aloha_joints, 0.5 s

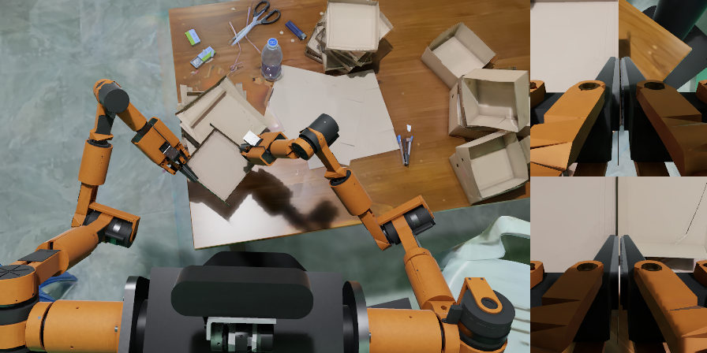R joints 139 -92 -126 -84 35 92 -8, 469 30 131, 31 42 -85, 81 -58 1, 1. L joints -115 -94 106 -97 -51 124 81, 382 168 138, -36 -51 -78, -81 58 -1, 1. Camera 17 -21 1337, 30 -1 -96, 3 -100 1
[-2.002, -1.638, 1.849, -1.692, -0.883, 2.169, 1.418, 0.01, 2.430, -1.609, -2.208, -1.466, 0.613, 1.613, -0.141, 0.01]

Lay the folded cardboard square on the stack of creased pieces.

[-2.071, -1.634, 1.869, -1.594, -0.861, 2.125, 1.444, 0.00, 2.466, -1.602, -2.189, -1.376, 0.648, 1.550, -0.199, 0.00]
